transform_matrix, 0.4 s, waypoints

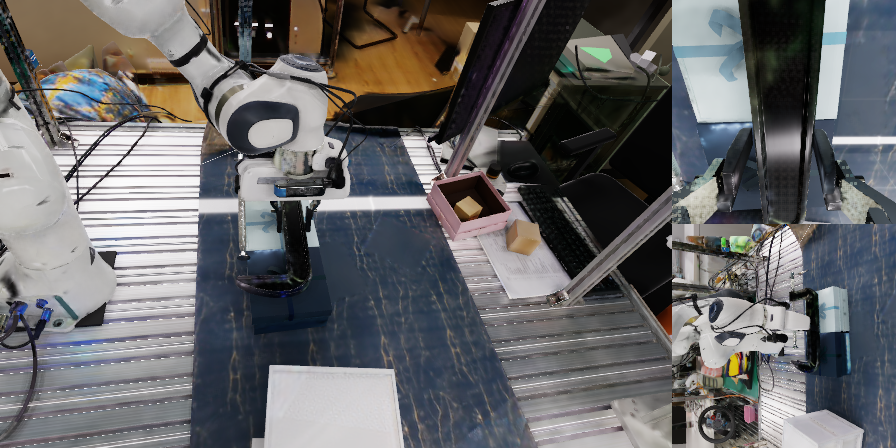R 423 33 134, 0 -14 -99, 100 0 1, 46. Camera 317 -508 773, 22 63 -74, 97 -17 15
matrix: 0.005 1.000 0.005 0.423 0.990 -0.004 -0.140 0.033 -0.140 0.005 -0.990 0.134; gripper: 0.046

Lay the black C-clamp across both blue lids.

matrix: -0.035 0.999 0.007 0.444 0.987 0.036 -0.158 0.020 -0.158 0.001 -0.987 0.123; gripper: 0.000
